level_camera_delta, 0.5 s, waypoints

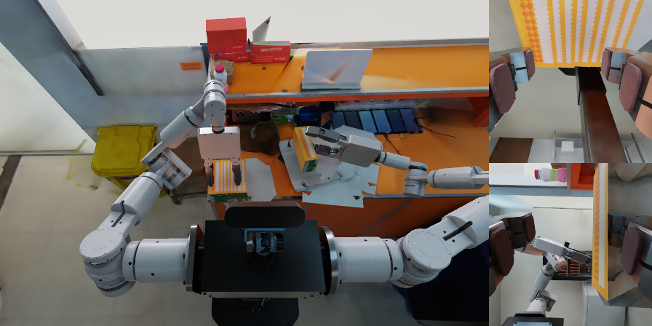R 236 992 640, -95 0 31, 0 100 0, 101. L -110 1120 502, 0 95 -31, 100 0 1, 102. Camera 1280, -2 88 47, 100 2 0

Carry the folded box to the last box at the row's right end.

R380510455500504500501 L500500500500500500500
